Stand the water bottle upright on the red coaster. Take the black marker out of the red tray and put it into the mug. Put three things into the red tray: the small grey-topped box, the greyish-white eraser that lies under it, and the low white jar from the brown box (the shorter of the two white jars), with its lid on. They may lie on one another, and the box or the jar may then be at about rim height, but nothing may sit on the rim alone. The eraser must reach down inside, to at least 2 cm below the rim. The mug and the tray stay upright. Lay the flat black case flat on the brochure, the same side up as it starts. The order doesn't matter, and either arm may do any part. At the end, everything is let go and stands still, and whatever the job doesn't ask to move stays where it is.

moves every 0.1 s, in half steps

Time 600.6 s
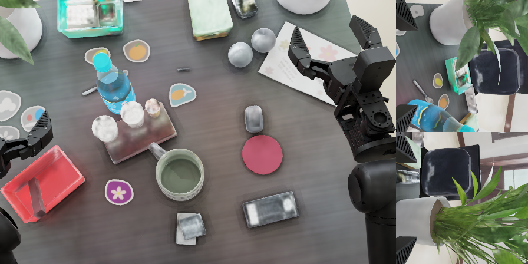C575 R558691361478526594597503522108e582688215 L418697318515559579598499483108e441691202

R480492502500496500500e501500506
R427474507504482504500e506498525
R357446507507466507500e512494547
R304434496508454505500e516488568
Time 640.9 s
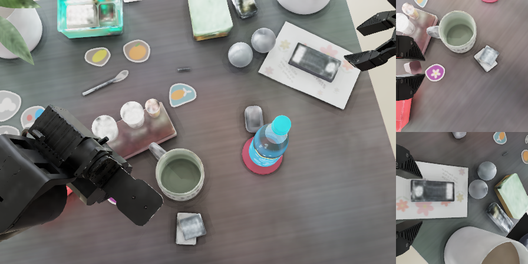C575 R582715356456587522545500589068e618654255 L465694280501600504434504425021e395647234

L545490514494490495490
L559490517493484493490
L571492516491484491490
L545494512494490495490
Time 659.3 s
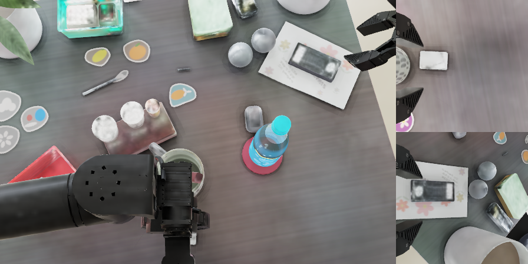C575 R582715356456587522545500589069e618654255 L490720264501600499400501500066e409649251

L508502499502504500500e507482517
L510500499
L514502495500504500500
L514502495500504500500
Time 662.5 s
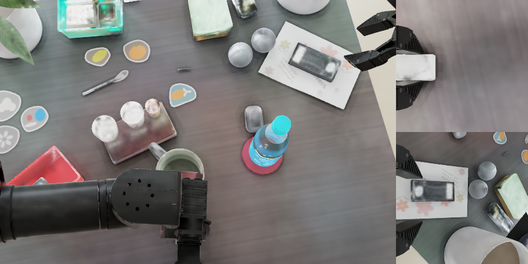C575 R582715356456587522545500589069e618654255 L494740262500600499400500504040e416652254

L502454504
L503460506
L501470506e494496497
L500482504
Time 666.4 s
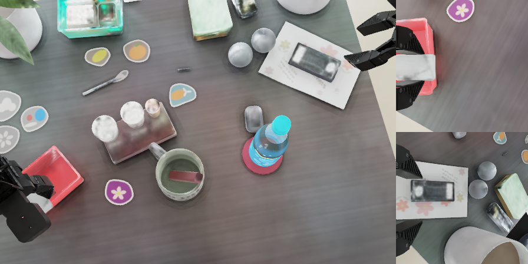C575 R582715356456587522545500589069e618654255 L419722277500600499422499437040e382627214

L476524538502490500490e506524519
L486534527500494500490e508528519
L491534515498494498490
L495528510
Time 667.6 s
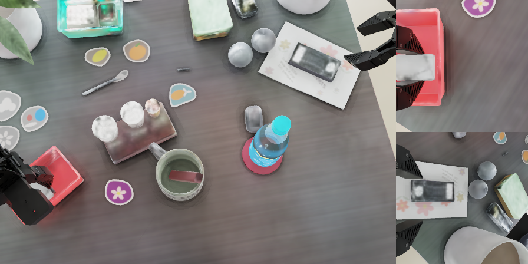C575 R582715356456587522545500589069e618654255 L415734282500600499425500434040e384633219

L500514500
L500508500500500500514
L500504500500500500511
L502502500500500500509
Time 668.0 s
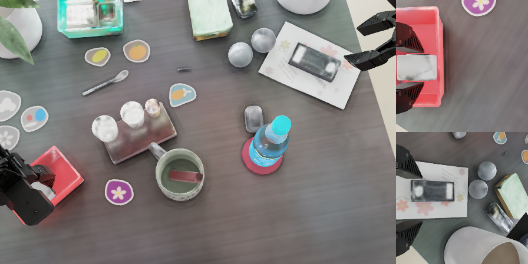C575 R582715356456587522545500589069e618654255 L415735282500600499425500434049e385634219

hold
hold
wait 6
L500486500
L500472500
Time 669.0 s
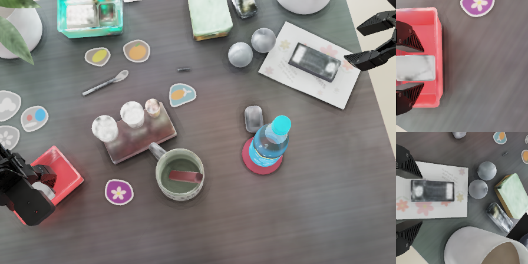C575 R582715356456587522545500589069e618654255 L416734282500600499425500434050e384633219

L499452506502496500500
L503440508502494500500
L509440515500486498500
L516444522500480498500
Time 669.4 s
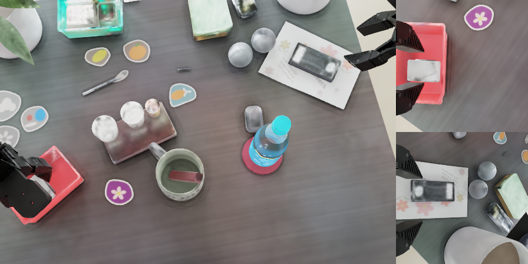C575 R582715356456587522545500589069e618654255 L417723283501600499431500428050e383630217

L520454528500474496507
L527462531501468494507
L529468531500466496509
L533468531500466496506
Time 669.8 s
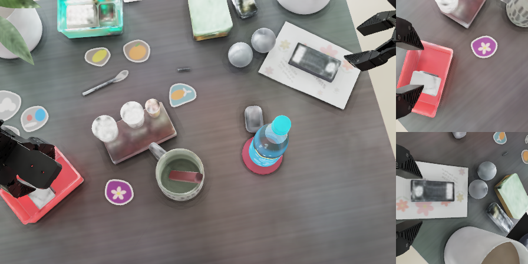C575 R582715356456587522545500589069e618654255 L423716289505600499451501413058e384630219

L533470533501466494508
L535472533501468494506
L535476533498468496507
L537478534499466494505
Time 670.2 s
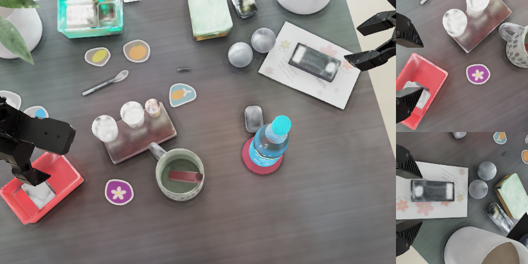C575 R582715356456587522545500589069e618654255 L429712295508600500472502404065e385631223

L537478534499466494507
L535478535500466496505e516524528
L539480536501466494506e517526530
L541484534499466492500
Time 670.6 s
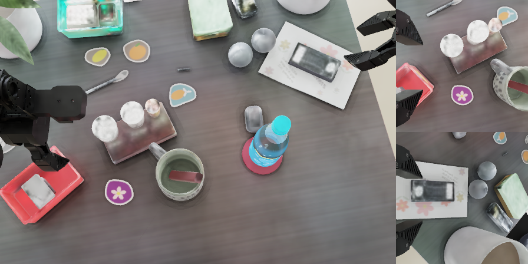C575 R582715356456587522545500589069e618654255 L437708303512599501501501400073e389635229

L535488533499468494500
L531490533500472496500
L522494524500480496500
L518494520500484496500
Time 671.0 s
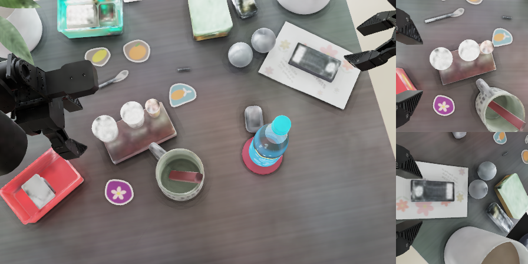C575 R582715356456587522545500589069e618654255 L443707308515599503519500402074e392638236

L512496519500484498500
L515498515500488498500
L511496513500490498500
L507496511500490498500
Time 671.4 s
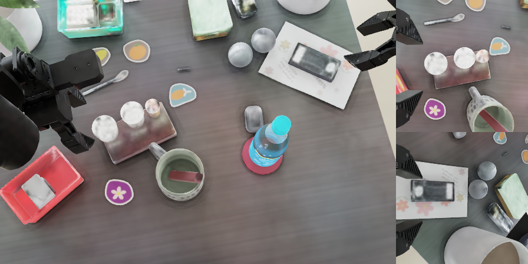C575 R582715356456587522545500589069e618654255 L445707311516599505528500404074e395640239

L507496511500490498500
L509496511500492498500
L509498511500492498500
L505498507500494498500
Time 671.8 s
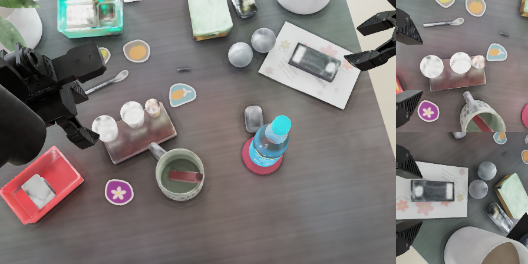C575 R582715356456587522545500589069e618654255 L447707313516599506533500406074e396641240

hold
hold
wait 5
L500514502
L504526502
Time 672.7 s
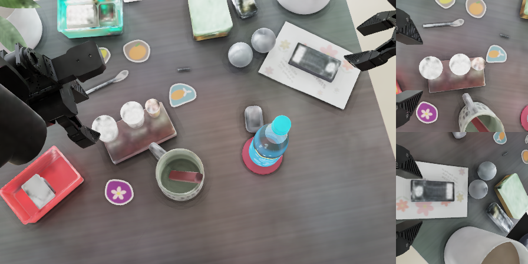C575 R582715356456587522545500589069e618654255 L447708313517598506534500406074e397642240

L508546501
L510560503
L510564499
L510562499
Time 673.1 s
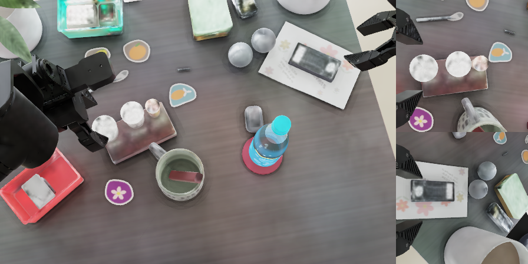C575 R582715356456587522545500589069e618654255 L449720314517598506534500406074e399646241

L508550501
L506540499
L506524501
L504516498
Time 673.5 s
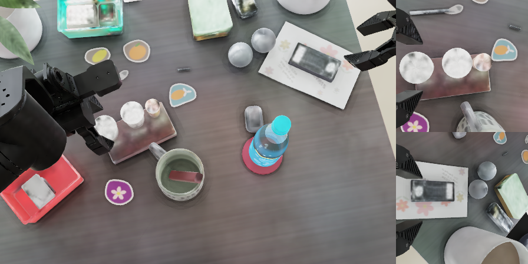C575 R582715356456587522545500589069e618654255 L450727314517598506534500406074e401650241

L502508500500500500460
L500504500500500500460
L502500500500500500460
L502500500500500500460
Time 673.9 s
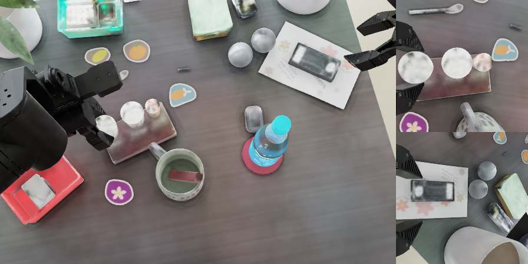C575 R582715356456587522545500589069e618654255 L450728314517598506535500406049e401650241

L502500500500500500460
L502500500500500500460
L500482500
L500464500
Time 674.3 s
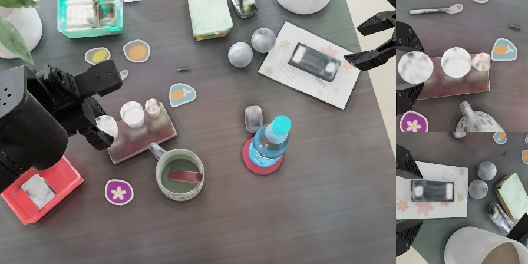C575 R582715356456587522545500589069e618654255 L450727314517598505535499406049e401650241

L500434502
L498418502
L499428506e493480505
L500446504e498488504
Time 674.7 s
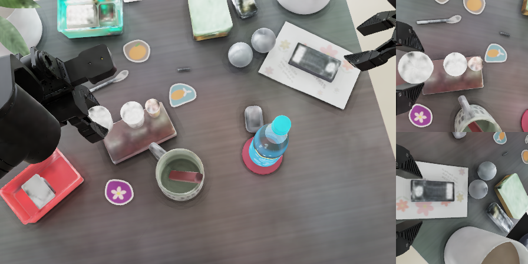C575 R582715356456587522545500589069e618654255 L450712314516598505535499406049e399645242

L502472498
L500488502
L498496500
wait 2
L487494489500496500490
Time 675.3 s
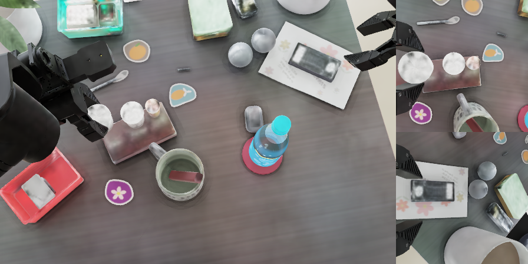C575 R582715356456587522545500589069e618654255 L451710314517598506535499406049e399644242

L474492478500492500490
L461492464500484500490
L454492456500480500490
L465494467500486500490
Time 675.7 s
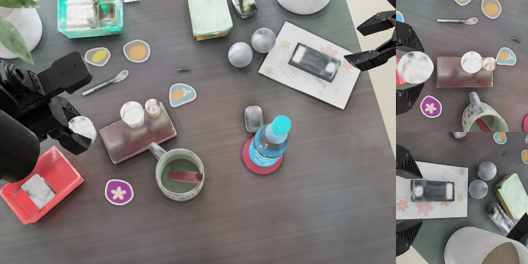C575 R582715356456587522545500589069e618654255 L443708307516598507545499411049e394643235

L465502467500486500490
L456510456500482500490
L452512455500480502490
L463514463500484500490
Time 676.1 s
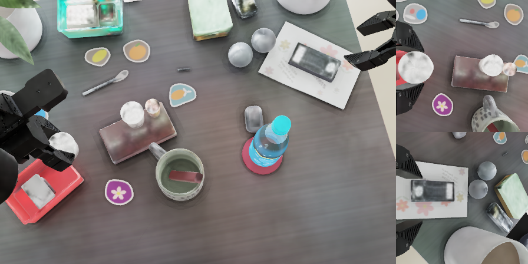C575 R582715356456587522545500589069e618654255 L434709300514599509556500417049e389643226

L473516469500488500490
L474514476500490500490
L482512480500492500490
L483508484500492500490
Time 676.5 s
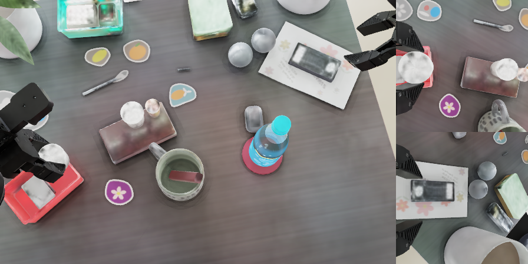C575 R582715356456587522545500589069e618654255 L429712295514599510562500421049e387643219

L489508487
L489508491500496500490
L491508491500496500490
L491506491500496500490
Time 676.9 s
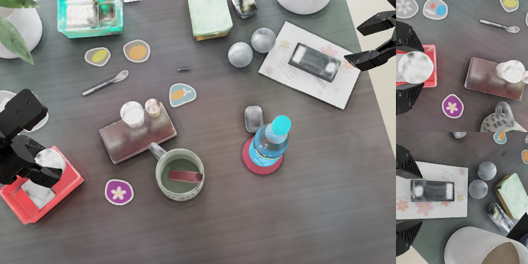C575 R582715356456587522545500589069e618654255 L427714292514598511565499424049e387643216

L491506491500496500490
L493508491
L494504495500498500490
hold
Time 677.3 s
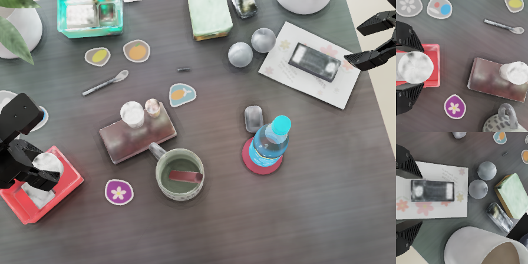C575 R582715356456587522545500589069e618654255 L425715291514598511566499425049e386644214

hold
hold
hold
L498508500
L496514498500498502490
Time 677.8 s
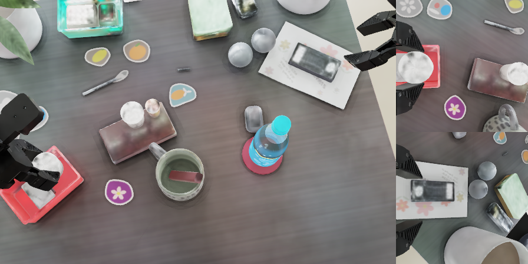C575 R582715356456587522545500589069e618654255 L425716291513599511566499425049e386644214

L494526497
L496536500500498500490
L498544498
L500542498
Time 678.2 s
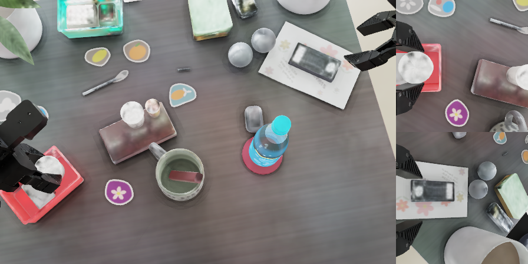C575 R582715356456587522545500589069e618654255 L424723291512599511567500426049e387647213

L500532498
L500526498
L502524498
L502522498
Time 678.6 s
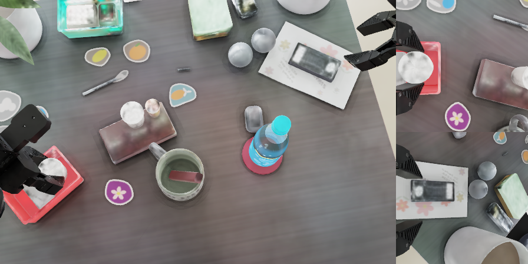C575 R582715356456587522545500589069e618654255 L424728291513599511567500426049e388649212

L502518500
L502516500
L502516498
L500516498
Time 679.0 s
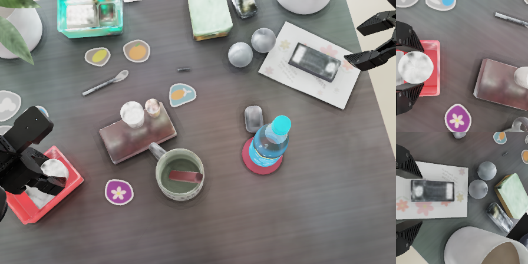C575 R582715356456587522545500589069e618654255 L424730291513599511567500426049e389650212

L500516498
L502510500
L502506498500500498514
L502502500500498498509
